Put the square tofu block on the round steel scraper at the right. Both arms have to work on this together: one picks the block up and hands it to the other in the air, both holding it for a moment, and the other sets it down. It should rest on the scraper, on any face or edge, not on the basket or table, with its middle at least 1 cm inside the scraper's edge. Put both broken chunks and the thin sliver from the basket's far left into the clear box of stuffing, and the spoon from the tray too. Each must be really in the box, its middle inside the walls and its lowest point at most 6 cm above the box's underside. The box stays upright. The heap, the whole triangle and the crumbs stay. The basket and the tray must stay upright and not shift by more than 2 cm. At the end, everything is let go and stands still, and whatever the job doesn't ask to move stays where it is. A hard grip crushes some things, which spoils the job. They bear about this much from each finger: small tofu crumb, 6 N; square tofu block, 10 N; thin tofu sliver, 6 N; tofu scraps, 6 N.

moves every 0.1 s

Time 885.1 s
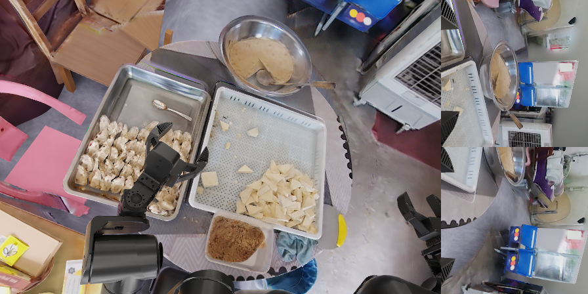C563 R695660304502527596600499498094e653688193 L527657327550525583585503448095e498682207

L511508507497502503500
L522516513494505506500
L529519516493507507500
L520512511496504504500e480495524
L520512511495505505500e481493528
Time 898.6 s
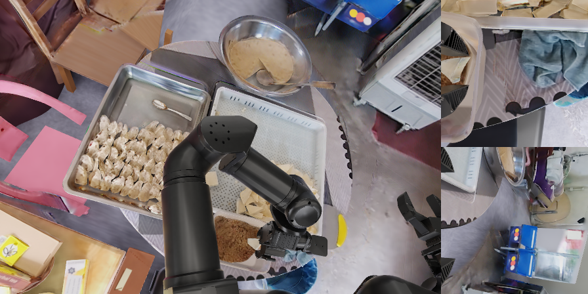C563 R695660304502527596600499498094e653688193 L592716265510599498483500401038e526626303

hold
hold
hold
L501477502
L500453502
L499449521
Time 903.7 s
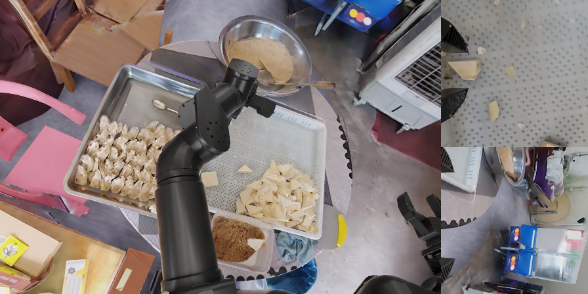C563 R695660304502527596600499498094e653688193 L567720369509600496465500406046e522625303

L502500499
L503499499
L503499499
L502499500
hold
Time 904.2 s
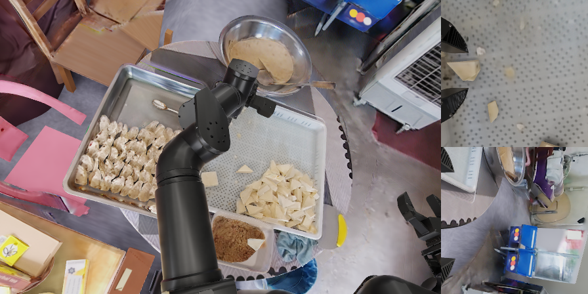C563 R695660304502527596600499498094e653688193 L567720369509599497465500406046e522626303

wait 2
L502507498500494500500
L503515498500487500500
L504517496500492500500
L504514497
L502509500
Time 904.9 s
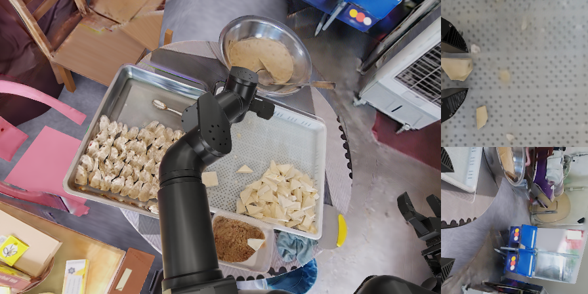C563 R695660304502527596600499498094e653688193 L569726368510600498475500403046e523628302

L501507500
L500504501500500500478
L500501501500500500478
L500500501500500500482
L500500500500500500493
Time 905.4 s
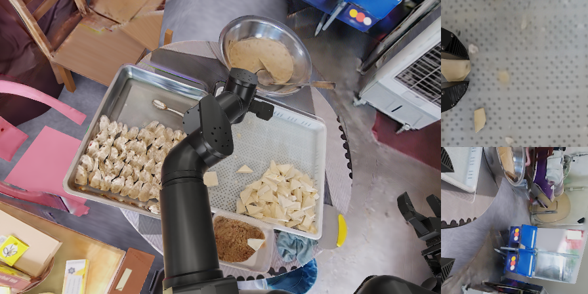C563 R695660304502527596600499498094e653688193 L569727369510600498475500403027e524629302

hold
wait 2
L500486500
L499471500
L499455502
L499449502
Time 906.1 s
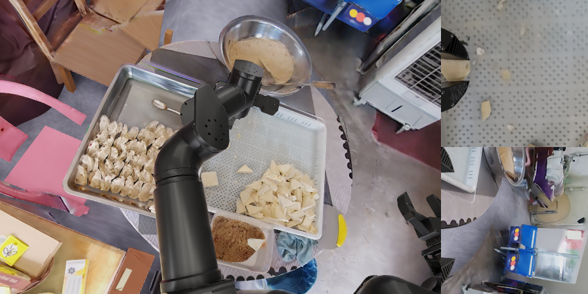C563 R695660304502527596600499498094e653688193 L569718368509600497475500403027e521623303

L500467502
L500488502e494498500
L499501499e496505499
L500501498
hold
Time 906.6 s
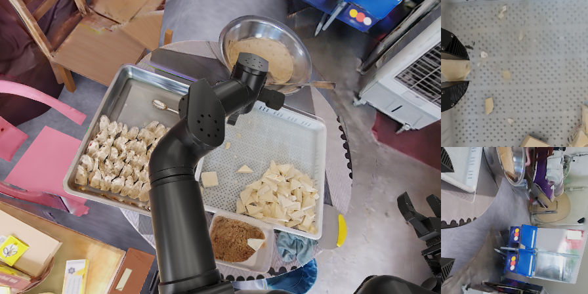C563 R695660304502527596600499498094e653688193 L569710368510600498474500403027e518620303

hold
hold
hold
hold
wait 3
L501498486500495500500
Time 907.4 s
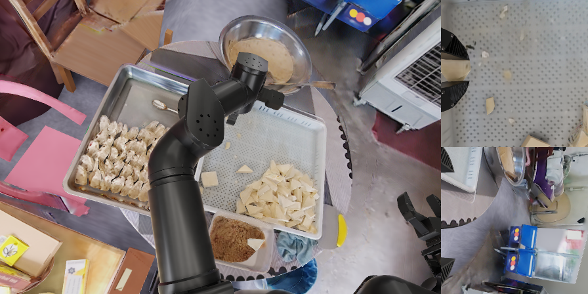C563 R695660304502527596600499498094e653688193 L568710368509600498477500403027e517619303

L502496471500491500500
L505493462500490499500
L506494474500495499500
L504494474499494500500
L503494469500490500500
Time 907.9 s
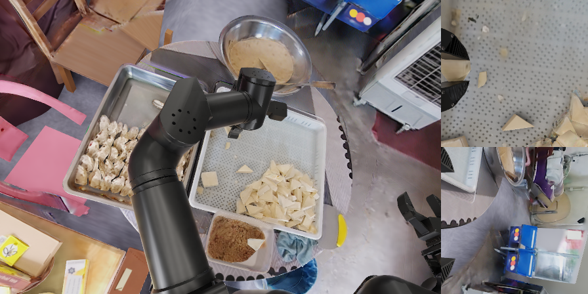C563 R695660304502527596600499498094e653688193 L569708353509600500493500400026e508616301

L505493463500489499500
L505495475500493499500
L504496475499493500500e492511497
L503496469500490500500e492516497
L506495460499489499500
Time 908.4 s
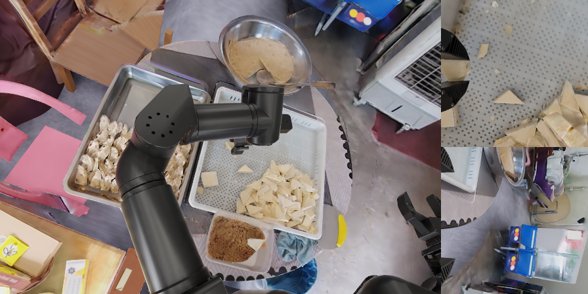C563 R695660304502527596600499498094e653688193 L570706339509600502511501401026e503620300

L504496474499493499500
L505496475499493499500
L503496469500489499500
L506495461499489498500e497500499
L502494476500491499500
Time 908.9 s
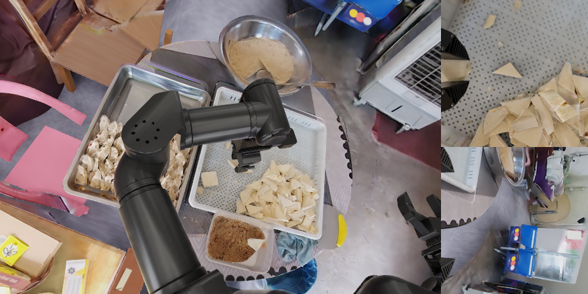C563 R695660304502527596600499498094e653688193 L571704324510599503525500403026e501625299

L501493474500489500500
L502494468499488500500e490482498
L500496465499487501500e486476497
L495498479501492502500
L498499477500492501500
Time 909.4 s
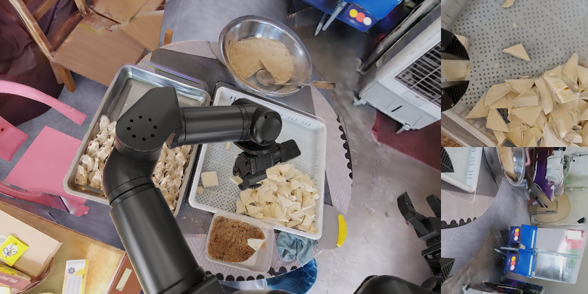C563 R695660304502527596600499498094e653688193 L572701311509599504541500409026e497620298

L501497469500489500500
L500497462500488500500
L499498474499493500500
L500498474499493500500
L502497470500489501500
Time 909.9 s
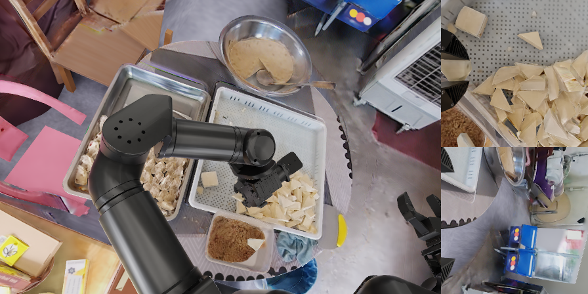C563 R695660304502527596600499498094e653688193 L573699297508599507559501419026e492619295

L501498460499489501500
L500500473499493500500
L500501473499493500500
L501500468500490500500
L501501457499490500500
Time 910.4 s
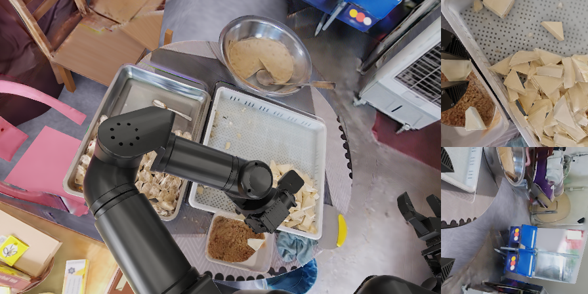C563 R695660304502527596600499498094e653688193 L574698282507599509572501431026e490622294

L500501471498493500500e503495502
L500514478498497500500e507497504
L500524483501497501500
L499529476
L498519482
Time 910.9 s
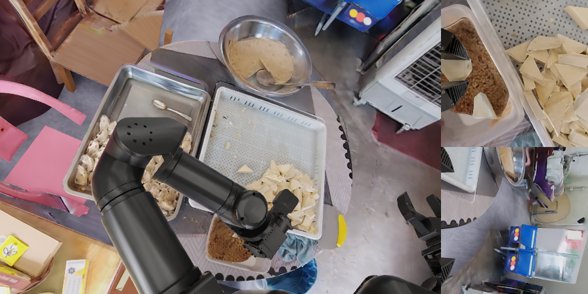C563 R695660304502527596600499498094e653688193 L574706271507599509577501436026e492625295

L498517492
L500518498e506500503
L499520498e507499504
L498516500
L499513500
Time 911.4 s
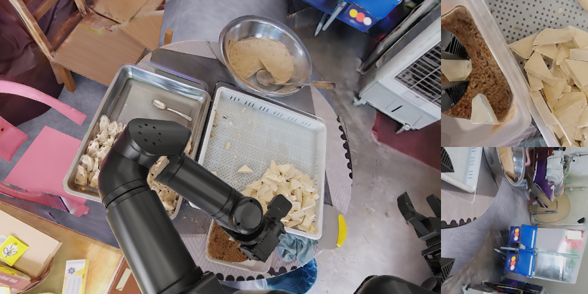C563 R695660304502527596600499498094e653688193 L574714270507599509576501436026e494627296

L500510499
L500509499
L499508499e505496503
L499508499e505495503
L499508501
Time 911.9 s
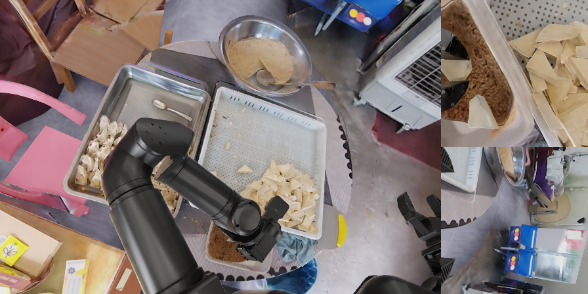C563 R695660304502527596600499498094e653688193 L574718270507599508576500436026e496627296

L500507500
L500504499
L500502499
hold
hold
L500501499499499500509
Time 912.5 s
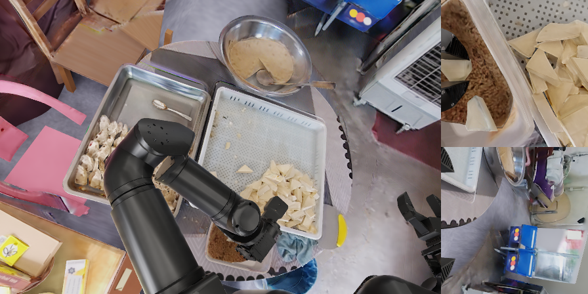C563 R695660304502527596600499498094e653688193 L574719270506599508577500436027e496627297

L500501500499499500509
L499500500500499500507
hold
hold
hold
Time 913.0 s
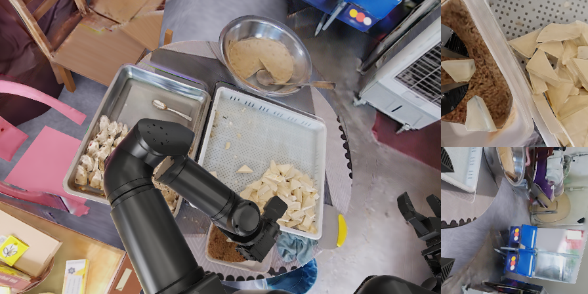C563 R695660304502527596600499498094e653688193 L574719270506599508577500436034e496627296

hold
L500478500
L500456500
L504446513501497499500
L503450523500494499500
L503470534501493499500
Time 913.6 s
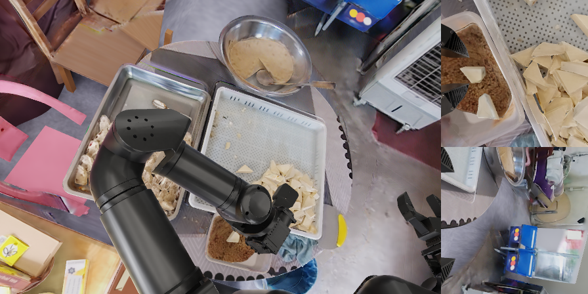C563 R695660304502527596600499498094e653688193 L573700274505600506581500441034e492618295

L502489541501493499500
L500499540500493500500
L500500540500492500500e499491500
L500501539499492500500e502492501
L499503540499493501500
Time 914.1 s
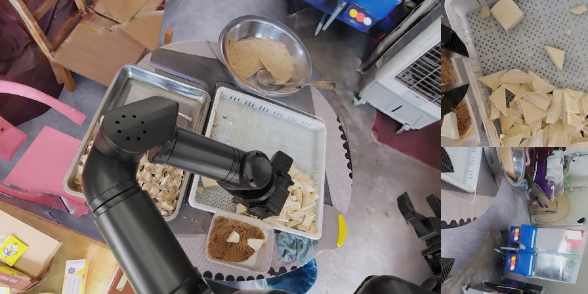C563 R695660304502527596600499498094e653688193 L573700293504600505587499451034e490613295

L499503539500493501500
L500503538500493501500
L500503538499493501500
L500503539499493500500
L499503539499493500500
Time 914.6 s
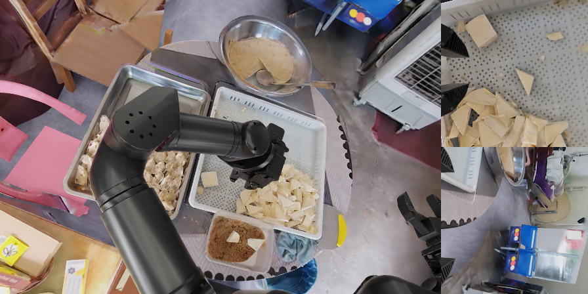C563 R695660304502527596600499498094e653688193 L573702312502600504593499462034e494613296

L499503538499493500500
L500503538499493501500e512508505
L500503538499493501500e513510506
L502503537499493500500
L501503538499492500500
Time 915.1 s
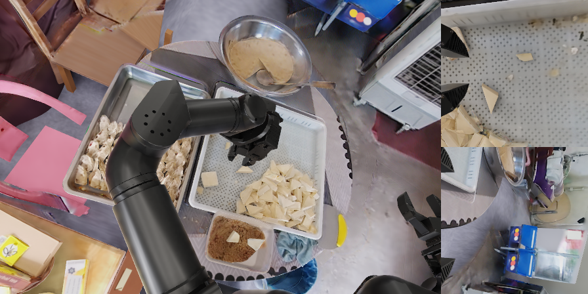C563 R695660304502527596600499498094e653688193 L572704330500600501597500474034e500616299

L501503538499492500500
L500504538499493500500
L500512534500494500500e521517505
L500519531500494500500e522522504
L501522524498495500500
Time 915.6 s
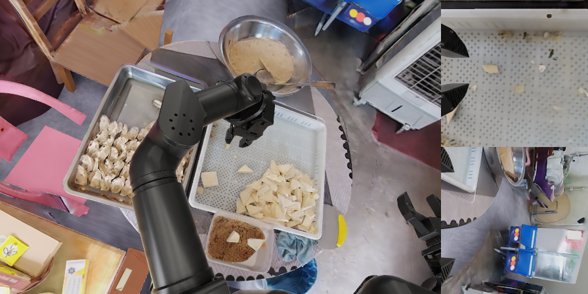C563 R695660304502527596600499498094e653688193 L571709347500600500599500485034e510621302

L502513516499497500500
L501513509
L501516504
L501517501e505516499
L500514501e504515498
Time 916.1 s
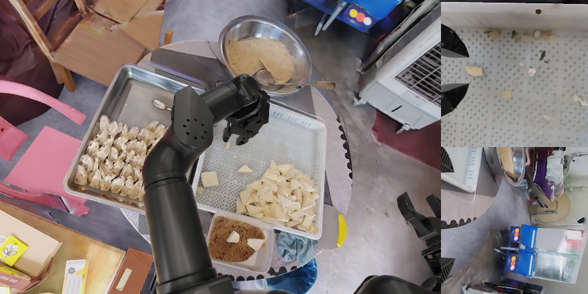C563 R695660304502527596600499498094e653688193 L571717351499600500599501487034e516626302

L503511500
L503508501
L502506501
L502506501
L502506501
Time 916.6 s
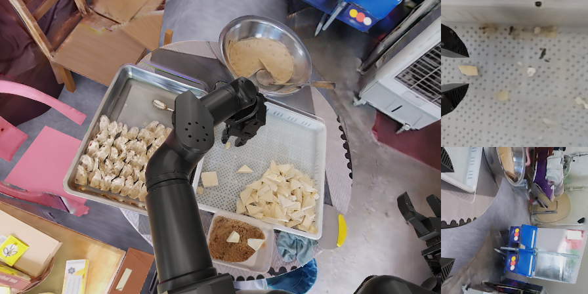C563 R695660304502527596600499498094e653688193 L572721351500600500599500487034e517629302

L501507500
L500505500
L501503500
hold
hold
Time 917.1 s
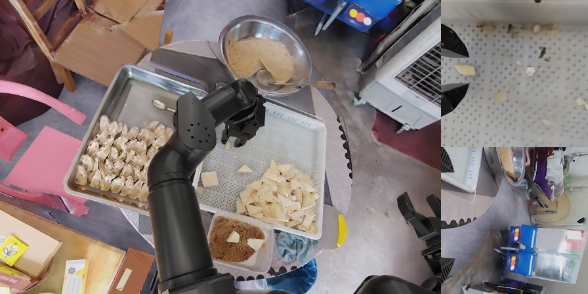C563 R695660304502527596600499498094e653688193 L572723351500600500599500487034e519630302

hold
hold
L501506500500502500500
L500512501500505500500
L499513500500504500500
L499510501
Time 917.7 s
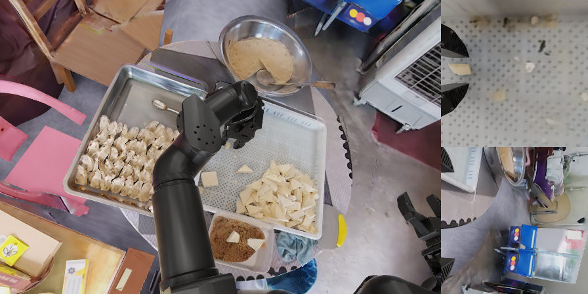C563 R695660304502527596600499498094e653688193 L572726352500600500598500482034e521631302

L499507500
L500505500
L500502500500499501479
L500501500500499501479
L501500500500500500483
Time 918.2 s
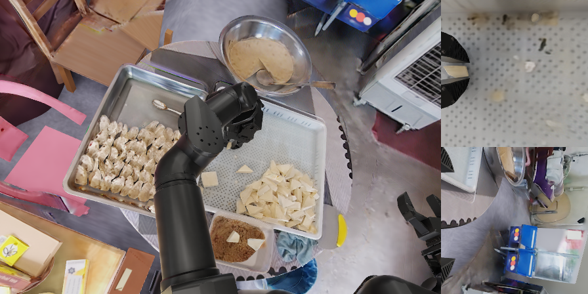C563 R695660304502527596600499498094e653688193 L572728351500600500598500483018e522632302

L498501500500500500493
L497501501
L497501501
L497501501
L498487500
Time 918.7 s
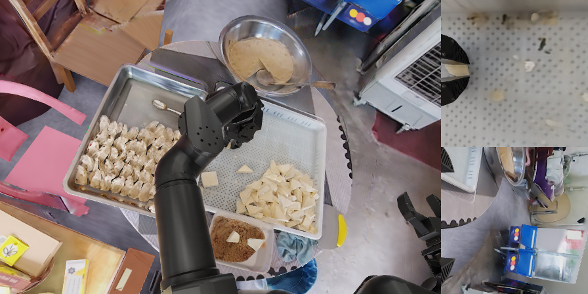C563 R695660304502527596600499498094e653688193 L572727351499600499598500483016e522631302

L498473500
L503455502
L506446503
L506464503e490491500
L505486502e496501499
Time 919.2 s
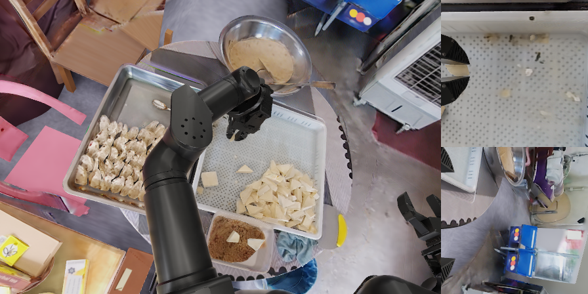C563 R695660304502527596600499498094e653688193 L571711352499600500599501483015e516626302

L504499498
L503498499
L503497500
L503497500
L502497501
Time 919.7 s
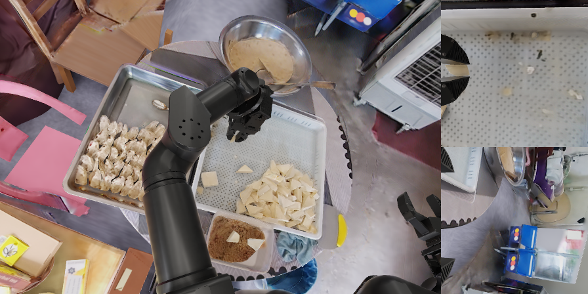C563 R695660304502527596600499498094e653688193 L571711351499600500598501483015e515627302

L502498500
hold
hold
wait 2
L502497486500502500500
L504495471500505500500
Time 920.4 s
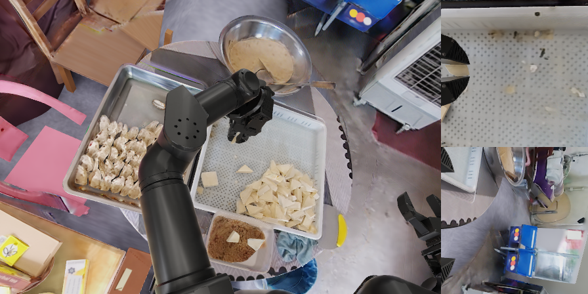C563 R695660304502527596600499498094e653688193 L572710348500600500598500482015e513626302

L506494462500506500500
L505496476500504500500
L504496476500505500500
L503495470500505500500
L505494463500507500500
